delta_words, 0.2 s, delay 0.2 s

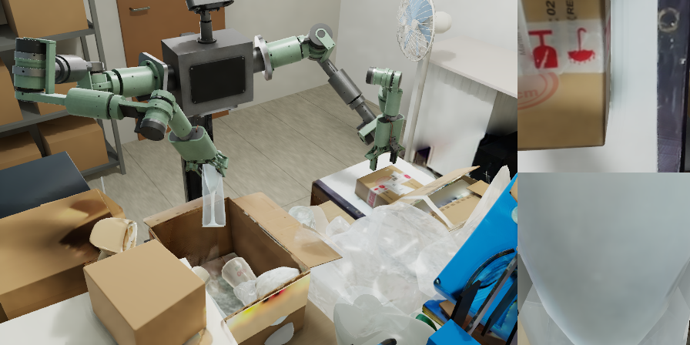R -130 793 1157, 27 88 39, 96 -20 -20, 46. L 441 976 1467, 0 100 1, -88 1 -47, 75. Camera 1188, 0 56 83, 100 0 0

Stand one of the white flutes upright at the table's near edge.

R right 3 up 6 away 5 tipaway 1 close 11 L tipaway 0
